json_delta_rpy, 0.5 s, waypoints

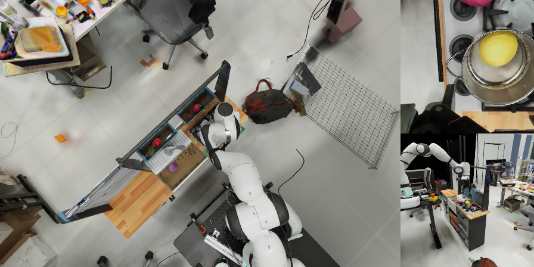R 650 -317 208, 0 0 -100, 100 6 0, 87. Camera 509 -46 1499, 14 -12 -98, -66 -75 0

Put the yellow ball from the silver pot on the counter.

{"arm": {"position": {"x": 28.0, "y": -21.7, "z": -64.9}, "rotation": {"roll": -0.1, "pitch": -0.1, "yaw": 4.6}, "grip": 0.78}}
